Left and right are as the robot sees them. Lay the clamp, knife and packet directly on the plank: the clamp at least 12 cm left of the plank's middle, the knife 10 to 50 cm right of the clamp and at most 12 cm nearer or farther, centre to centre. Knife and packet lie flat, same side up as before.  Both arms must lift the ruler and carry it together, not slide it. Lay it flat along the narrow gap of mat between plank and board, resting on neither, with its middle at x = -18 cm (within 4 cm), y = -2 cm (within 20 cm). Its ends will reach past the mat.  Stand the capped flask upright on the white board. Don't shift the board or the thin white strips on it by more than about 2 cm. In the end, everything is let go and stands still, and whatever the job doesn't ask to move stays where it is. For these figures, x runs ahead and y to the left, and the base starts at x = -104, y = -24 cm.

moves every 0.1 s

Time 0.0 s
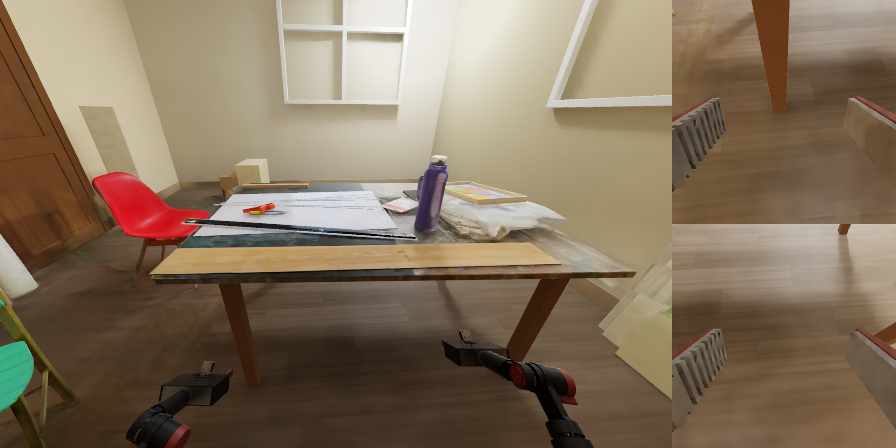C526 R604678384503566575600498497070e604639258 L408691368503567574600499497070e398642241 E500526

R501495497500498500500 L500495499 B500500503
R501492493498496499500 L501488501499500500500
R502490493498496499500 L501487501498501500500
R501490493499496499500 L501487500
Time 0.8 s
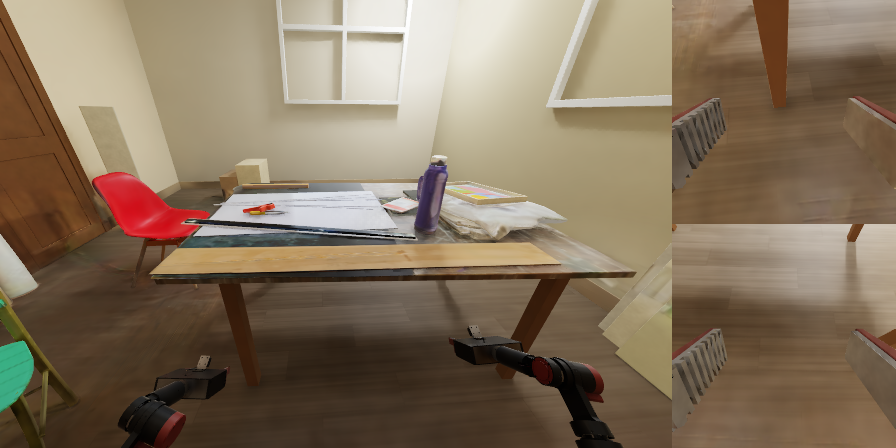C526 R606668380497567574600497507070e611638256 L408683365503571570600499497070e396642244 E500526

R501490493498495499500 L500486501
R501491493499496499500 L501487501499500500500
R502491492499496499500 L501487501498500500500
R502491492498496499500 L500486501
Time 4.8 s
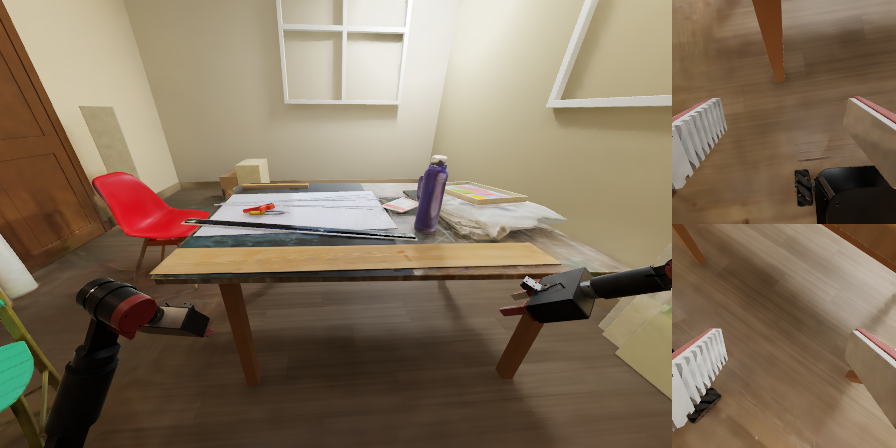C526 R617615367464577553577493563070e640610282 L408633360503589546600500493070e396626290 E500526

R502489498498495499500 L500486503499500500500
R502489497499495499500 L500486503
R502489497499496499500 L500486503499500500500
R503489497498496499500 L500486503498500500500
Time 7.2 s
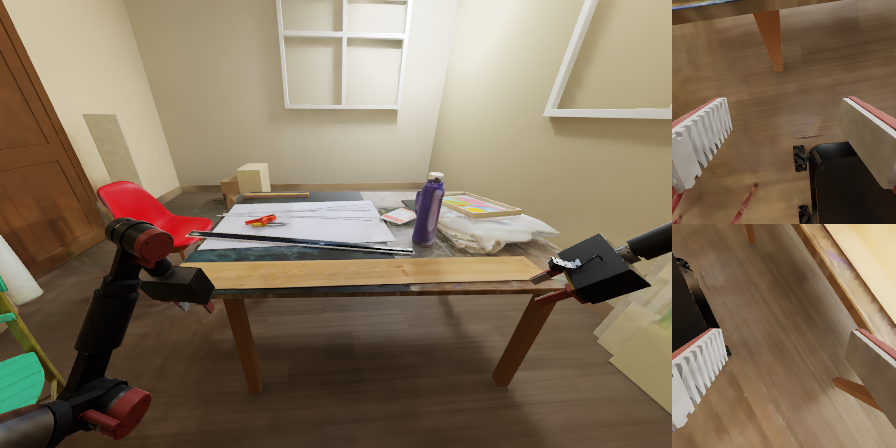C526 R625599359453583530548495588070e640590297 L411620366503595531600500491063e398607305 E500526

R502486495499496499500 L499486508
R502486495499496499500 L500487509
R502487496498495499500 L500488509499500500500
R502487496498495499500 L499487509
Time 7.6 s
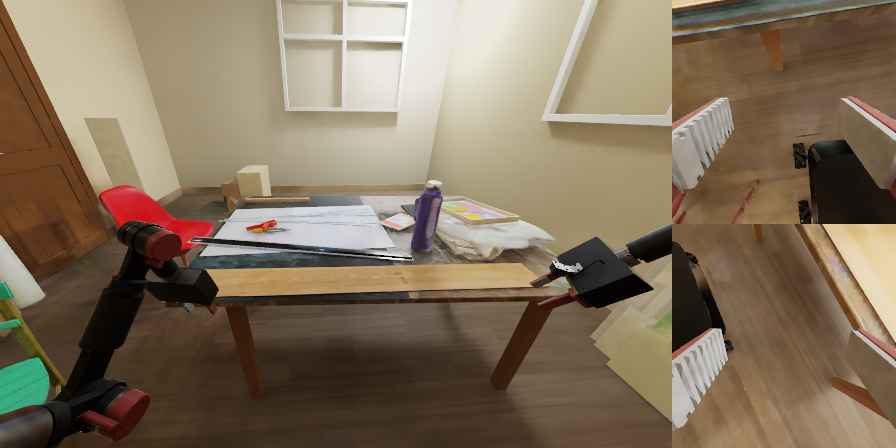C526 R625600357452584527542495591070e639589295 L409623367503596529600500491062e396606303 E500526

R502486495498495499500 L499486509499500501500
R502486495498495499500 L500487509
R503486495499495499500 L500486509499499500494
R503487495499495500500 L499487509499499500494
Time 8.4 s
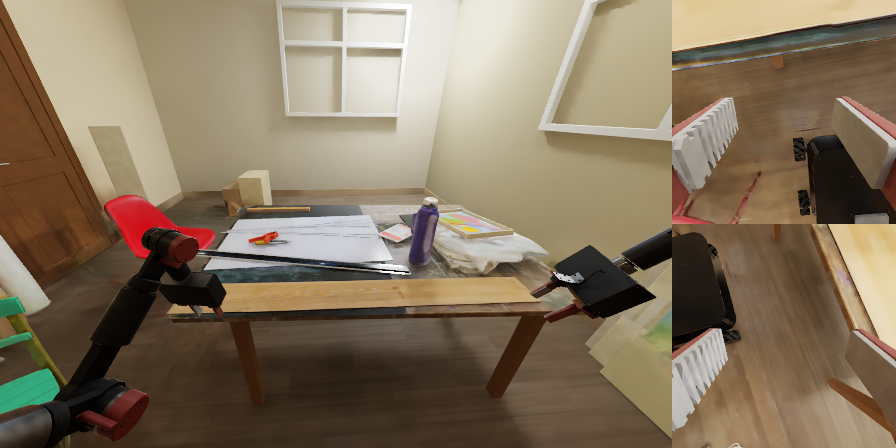C526 R628611354450585518530498595070e641593295 L410637372503597523600500491056e397610302 E500526

R502486495498495499500 L499487509499500500500
R502486495499495499500 L499487509
R502486495499495499500 L499487509499499501495
R502489496497495499500e507475495 L500487509499500501495
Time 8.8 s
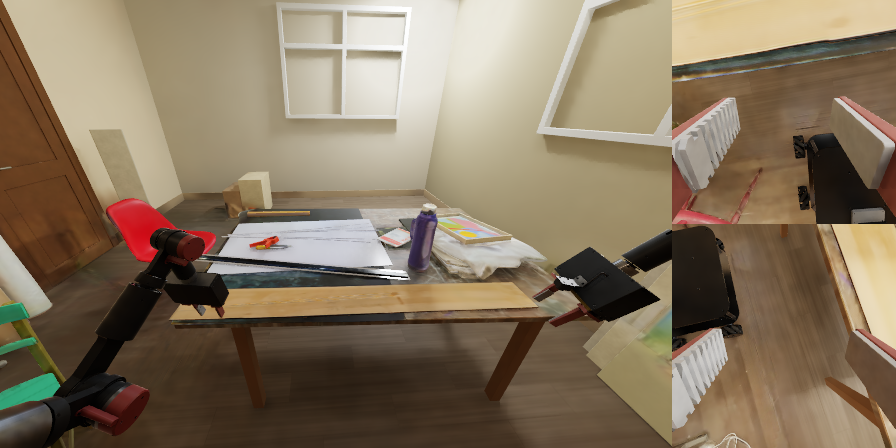C526 R630606357450586513523498597070e640585300 L409633376502598521600500492053e398601304 E500526

R501486496497495499500e512472491 L500486509
R502485495498495499500e509473493 L499486509500500500500
R501490496499497500500e507483495 L499490506
R500497498e504492497 L499494503
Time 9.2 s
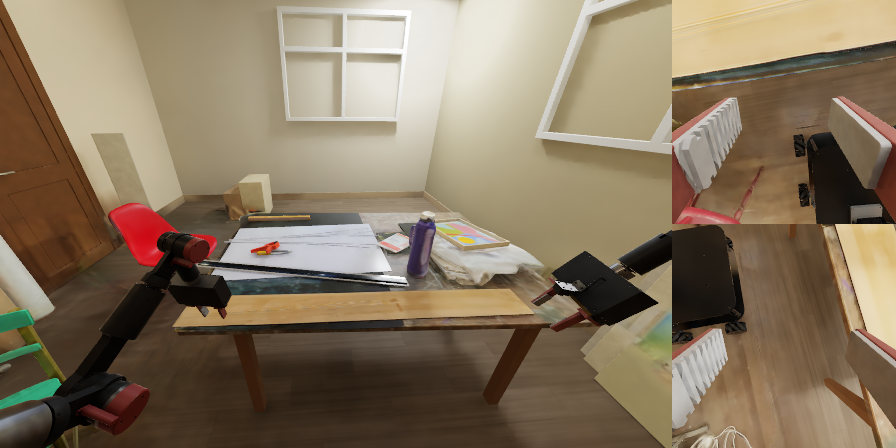C527 R632610351450586511520498598070e643587294 L411638377502598520599500490052e398603303 E500526

L499498502
R499500498 L500498503
R499500498 L500498503
R499500498 L499498502
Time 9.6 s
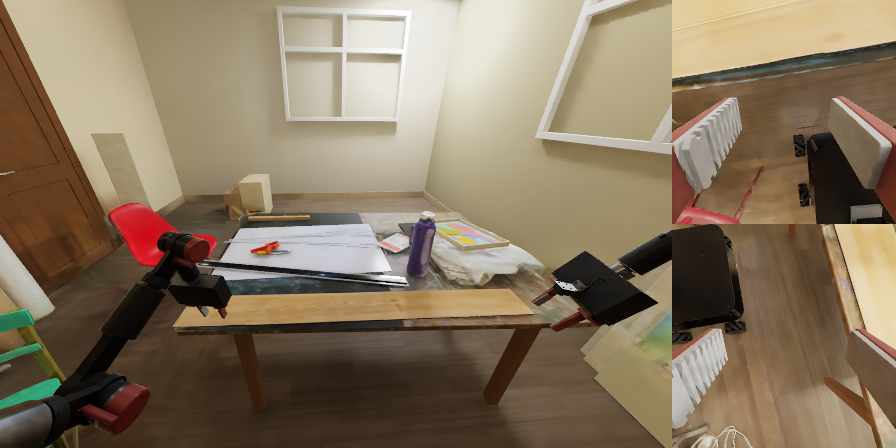C527 R632610351451586512520498598070e643587294 L411638377502598520599500490052e398602303 E500526

Re503497498 L500498501
Re503497497
Re503497497
Re504497497
Re504497497
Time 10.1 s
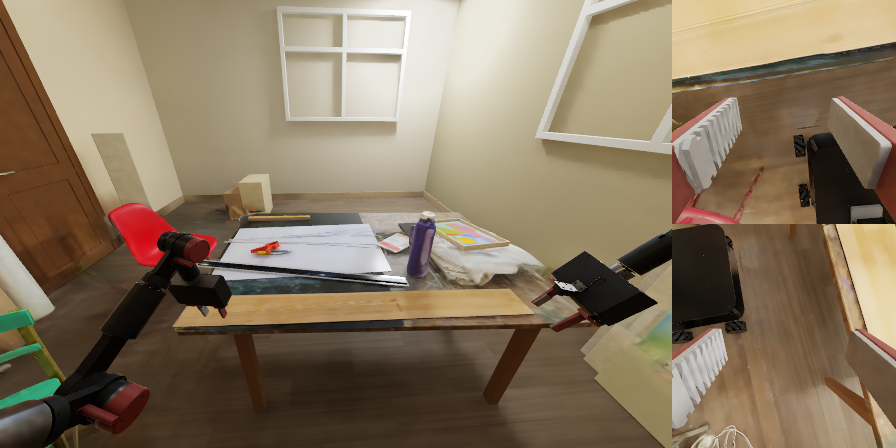C527 R632610351451586511520499598070e643587294 L411638377502598520599500490052e398602304 E500526

B505499500
B510499501
B515498501
B518497500
B519497501
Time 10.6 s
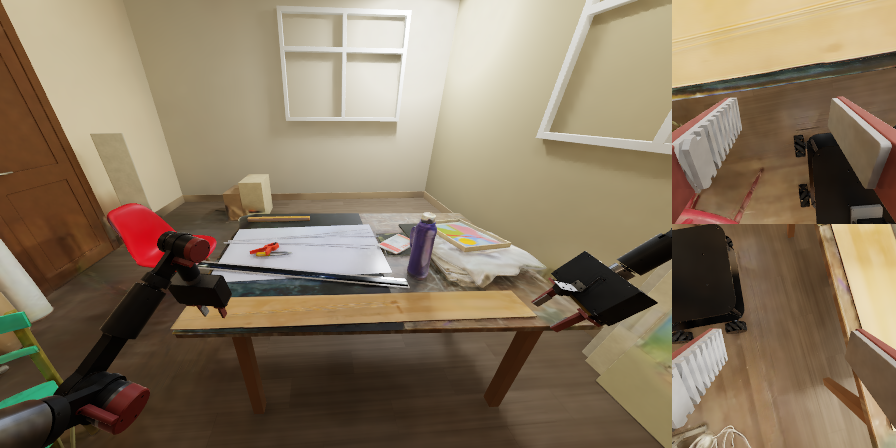C527 R629616351451586512521499598070e639593294 L408644380503598520599500489052e395608306 E500526

B519497501
B519497501
B518497501
B518496501
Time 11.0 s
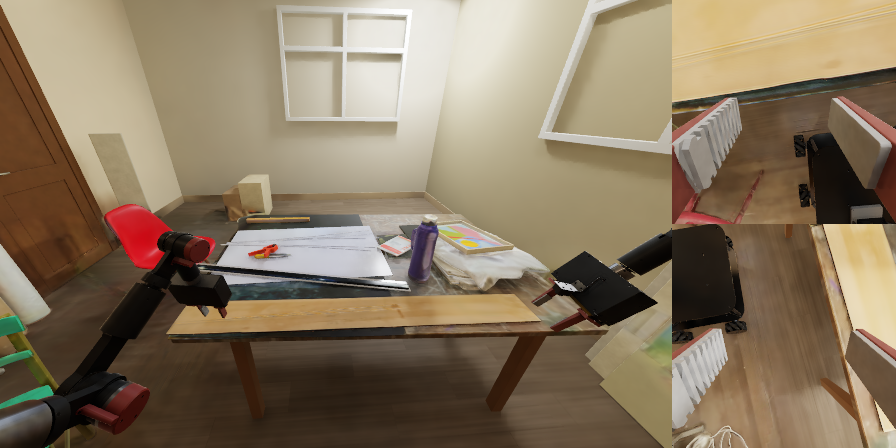C526 R628613352451586512521499598070e638590295 L408642380502598520599500489052e394606307 E500526

B518496501
B519496501
B519497501
B519497501
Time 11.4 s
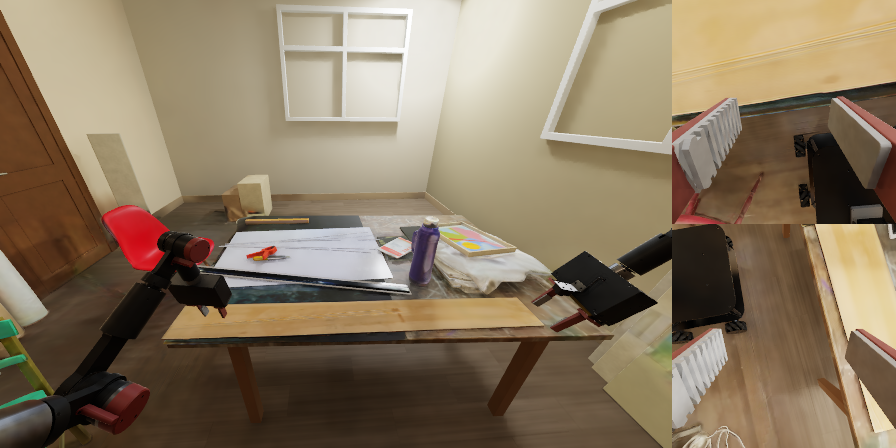C526 R627612354451586512521499598070e637589297 L406640382502598520599500489052e393605309 E500526

B519497501
B519497501
B519497501
B518497501
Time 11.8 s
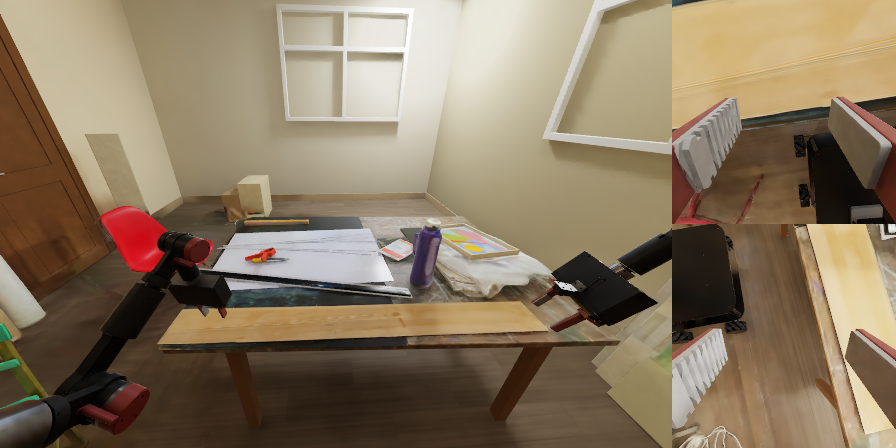C526 R632612352451586511519499598070e643589295 L411640376502598520600500491052e399604302 E500526

B518497501
B518496501
B519496501
B519496501
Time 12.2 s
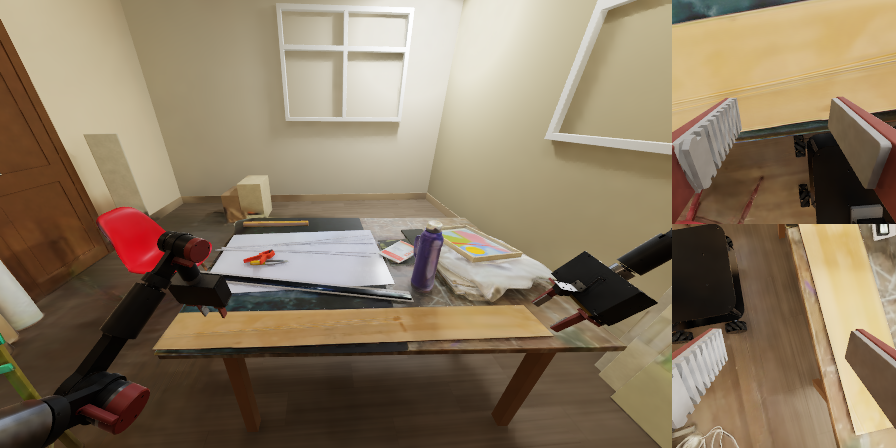C526 R629615354451586511520499598070e639592297 L407643380502598520599500490052e395607306 E500526

B519497501
B519497501
B518497501
B518497501
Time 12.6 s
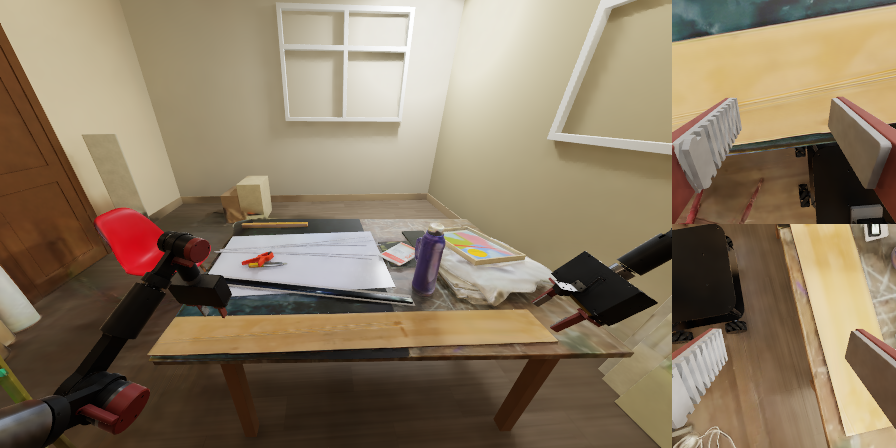C527 R625616352451586512521499598070e635593295 L405644381503598520599500489052e391608308 E500526

B518497501
B519497501
B519497501
B519496501
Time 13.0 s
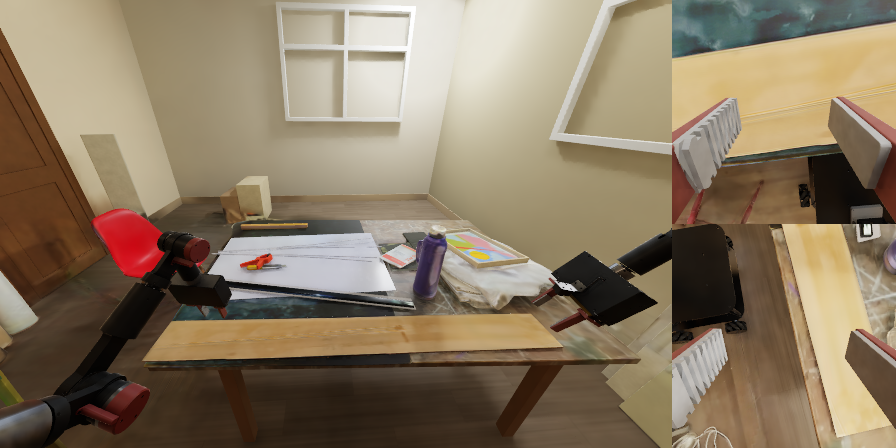C527 R629616353451586511520499598070e639593296 L408644380502598520599500489052e395608306 E500526

B519496501
B519496501
B519497501
B519497501
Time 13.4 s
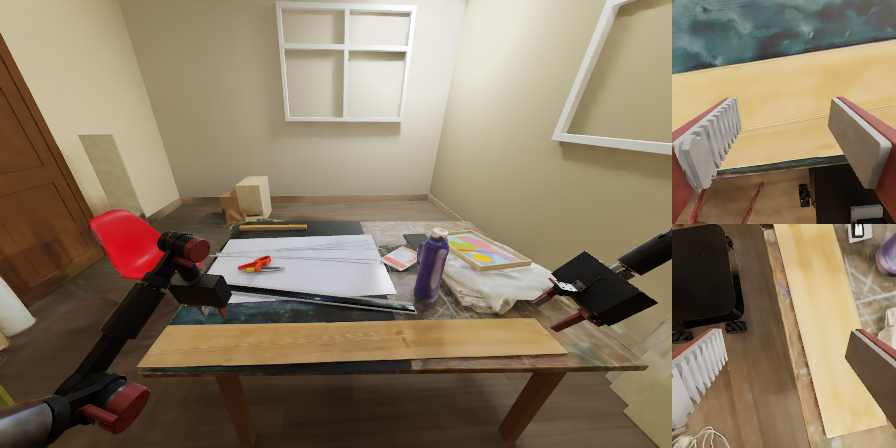C526 R628613351451586511520499598070e638590294 L407642378502598520599500490052e394606304 E500526

B518497501
B518497501
B518497501
B519497501
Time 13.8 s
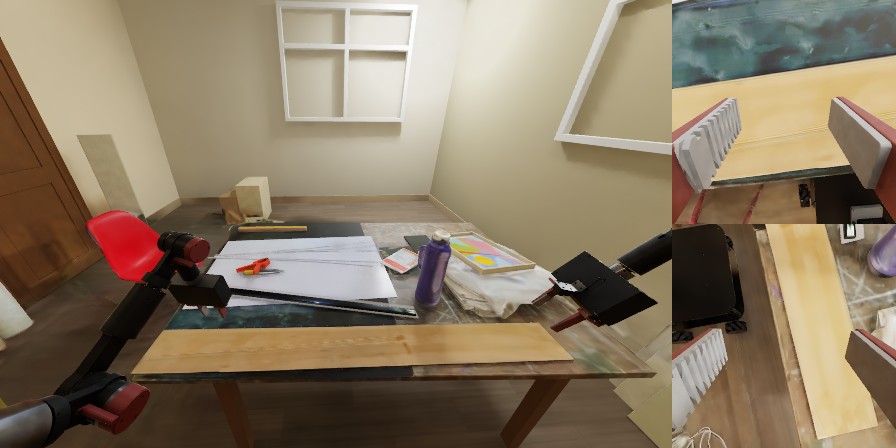C526 R631610353451586511520499598070e642586296 L410638379502598520599500490052e397602305 E500526

B519497501
B519496501
B519496501
B518496501
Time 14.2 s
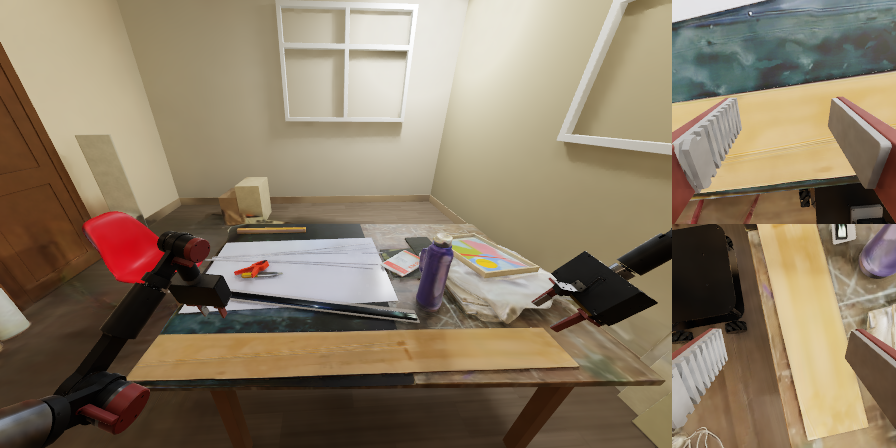C526 R628614354451586511520499598070e639591297 L407642380502598520599500490052e394606307 E500526

B518497501
B518497501
B519497501
B519497501
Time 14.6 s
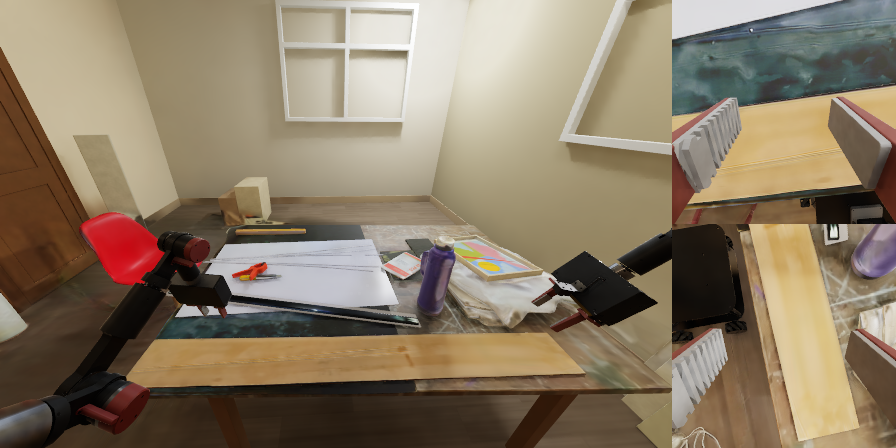C526 R631613351451586511520499598070e641590294 L410641377502598520599500490052e397605304 E500526

B519497501
B519497501
B519497501
B519496501
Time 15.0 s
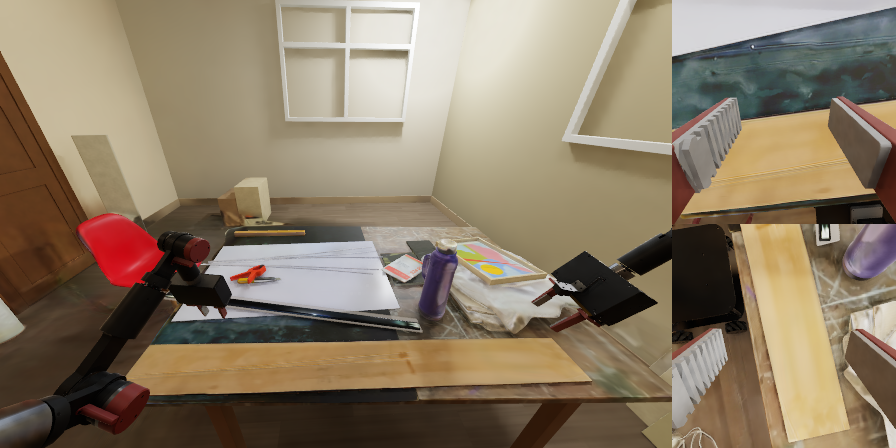C527 R629617352451586511520499598070e639594295 L408645378502598520599500490052e395609304 E500526

B518496501
B518496501
B518497501
B519497501
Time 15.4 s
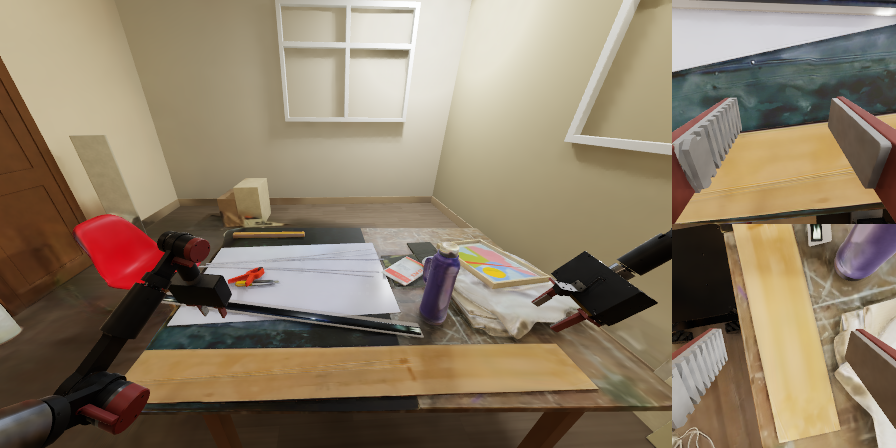C527 R633614352451586511520499598070e643591295 L412642379502598520599500490052e399606305 E500526

B519497501
B519497501
B519497501
B518497501
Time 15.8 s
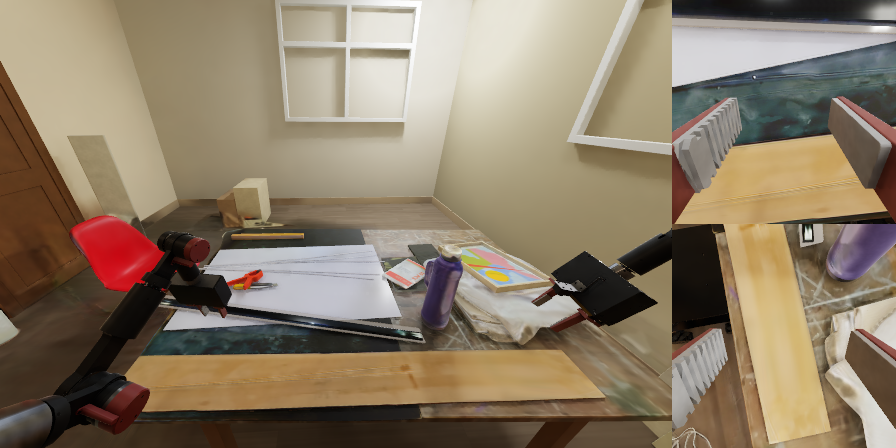C526 R631612354451586511519499598070e642589297 L410640379502598520600500490052e397605305 E500526

B518497501
B518496501
B519496501
B519496501
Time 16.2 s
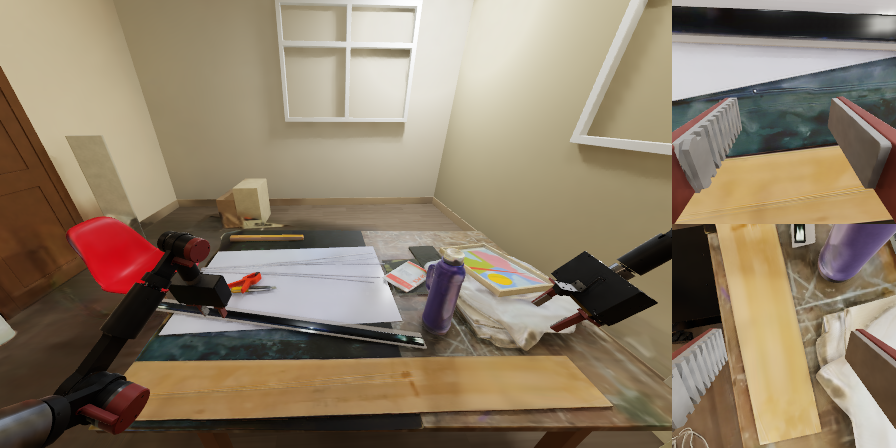C526 R628613354451586511520499598070e639590297 L407642380502598520599500490052e395606306 E500526

B519497501
B519497501
B519497501
B519497501
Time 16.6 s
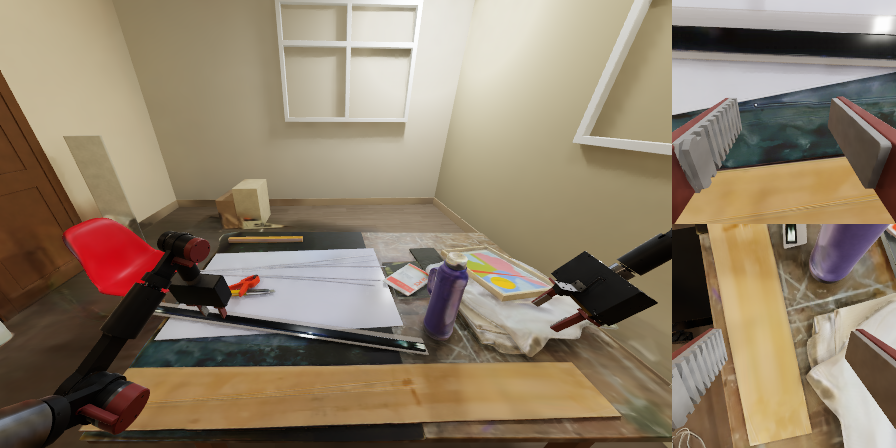C526 R626618351451586511520499598070e637595294 L405646377502598520600500490052e393611303 E500526

B518497501
B518497501
B518497501
B519496501
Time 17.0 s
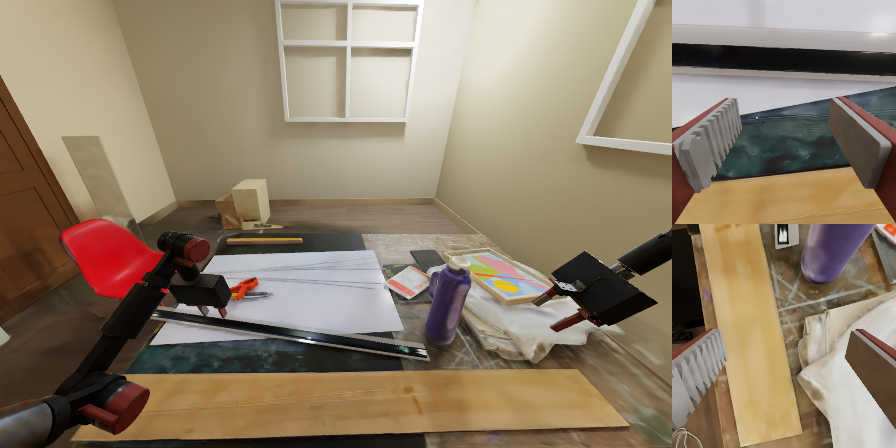C527 R631615352451586511520499598070e641592295 L410643378502598520599500490052e397607304 E500526

B519496501
B519496501
B519497501
B518497501
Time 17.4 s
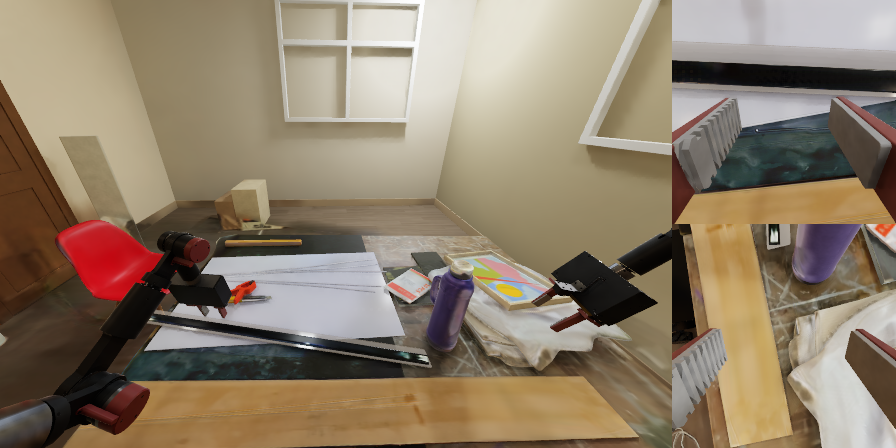C527 R631615357451586511519499598070e642592300 L410643382502598520600500490052e397607308 E500526

B518497501
B518497501
B519497501
B519497501
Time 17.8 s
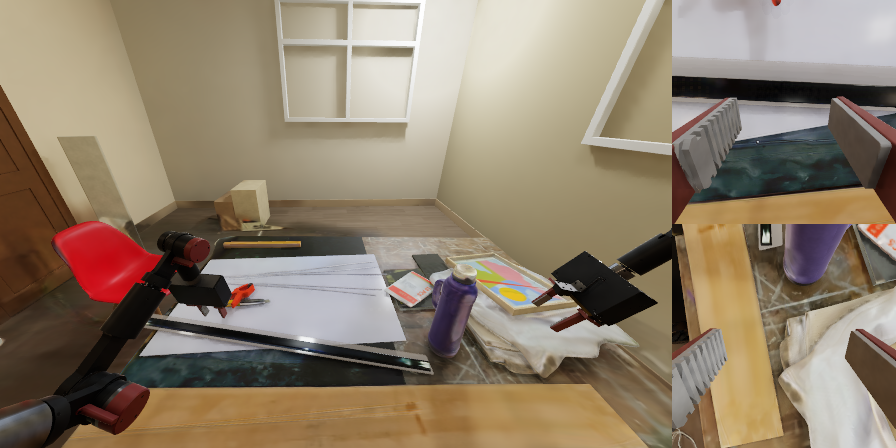C526 R629611347451586512521499598070e639588290 L408639377503598520599500488052e395603303 E500526

B519497501
B519496501
B519496501
B519496501
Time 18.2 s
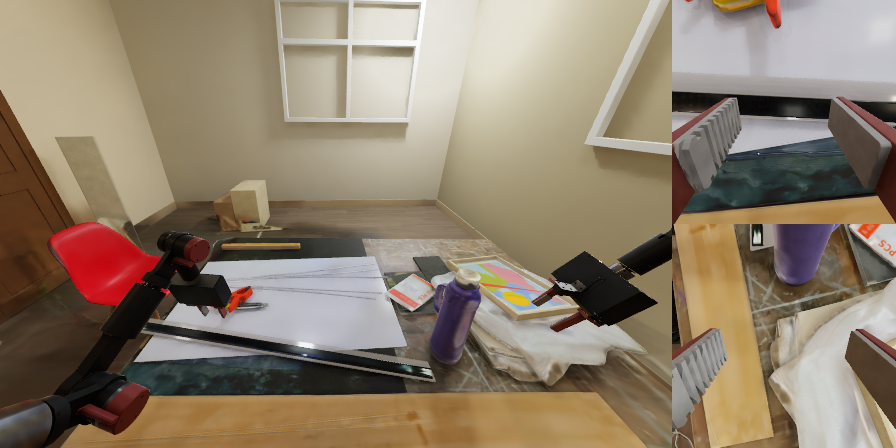C526 R633616355451586511520499598070e643593298 L411645381502598520599500490052e399609308 E500526

B519497501
B518497501
B518497501
B518497501
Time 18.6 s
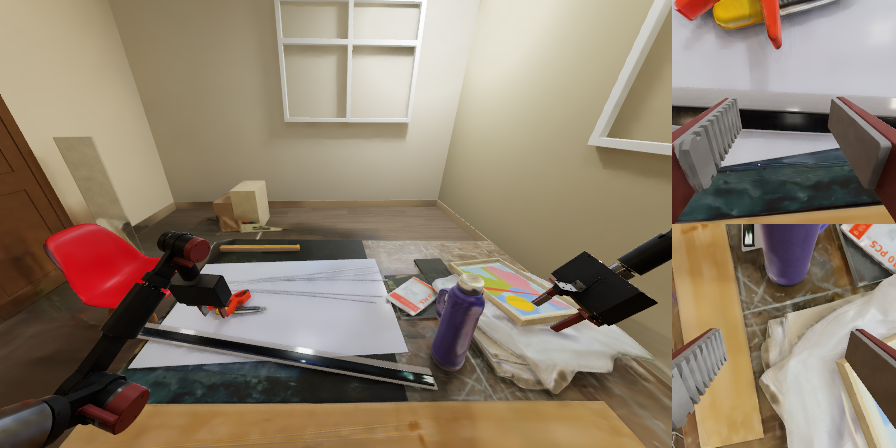C527 R629616351451586511520499598070e640593293 L408644377502598520599500490052e395608303 E500526

B518497501
B519497501
B519497501
B519496501
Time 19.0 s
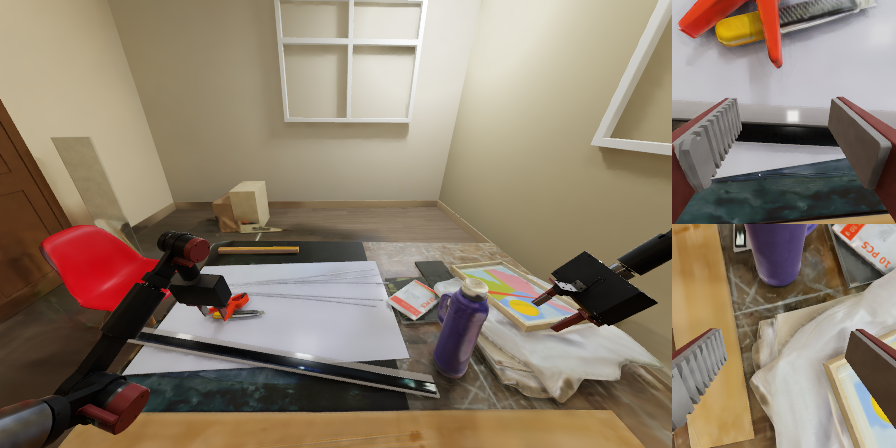C526 R628617353451586511520499598070e638594295 L407645379502598520599500490052e394609306 E500526

B519496501
B519496501
B518497501
B518497501
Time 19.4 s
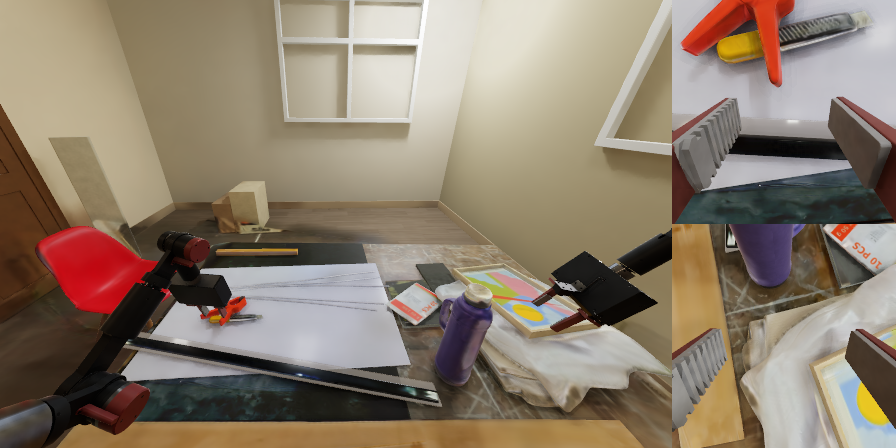C526 R631613355451586511519499598070e642590298 L409641379502598520600500491052e397605305 E500526

B518497501
B519497501
B519497501
B514497501
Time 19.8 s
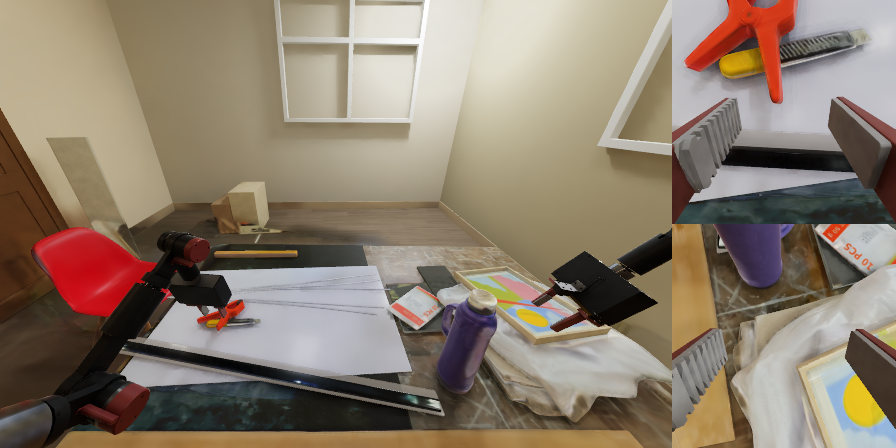C527 R629616353451586511519499598070e640593296 L408645378502598520600500490052e396609304 E500526

B509498501
hold
hold
hold
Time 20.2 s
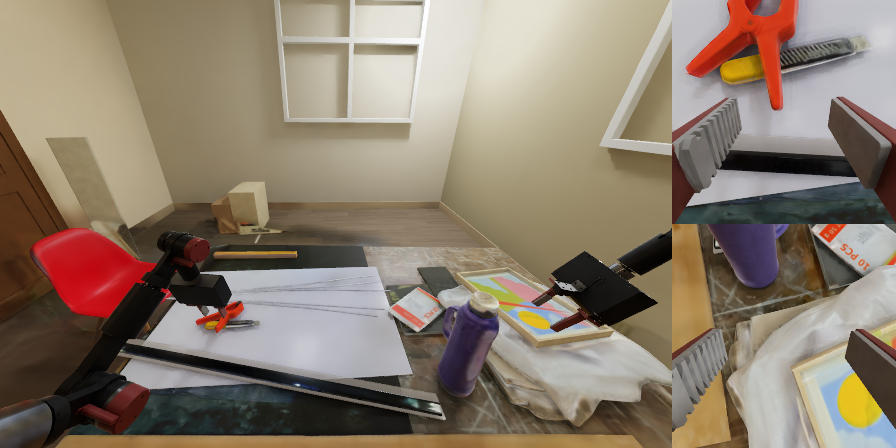C526 R630614353451586511520499598070e640590296 L408642378502598520599500490052e396606305 E500529

E500603
E500603
E500558
E500513
